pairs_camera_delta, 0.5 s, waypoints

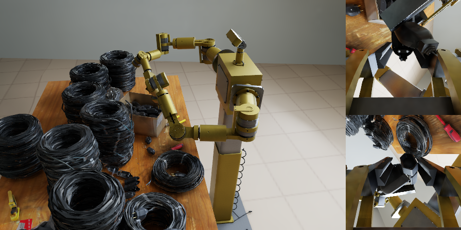R -82 -72 1869, 32 87 -38, 46 21 86, 47. L -46 -77 1863, 19 19 96, 22 -96 15, 44. Camera 1326, 0 -83 -56

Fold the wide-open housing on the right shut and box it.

R: position x=-4 y=-3 z=-5 rotation rx=-0.8 ry=+0.0 rz=+0.1 grip=-46 | L: position x=+4 y=-1 z=+2 rotation rx=+0.0 ry=+0.1 rz=-0.2 grip=+47
